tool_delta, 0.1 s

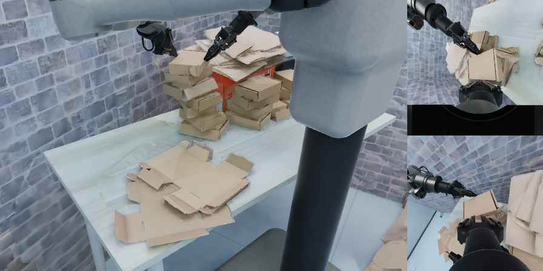R 14 333 1092, -69 72 -12, 31 44 84, 24. L -93 337 1126, 36 67 65, -23 74 -63, 0. Camera 606, 0 50 87, 100 0 0

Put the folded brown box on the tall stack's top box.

R500500500500500500501 L504497503500501500500
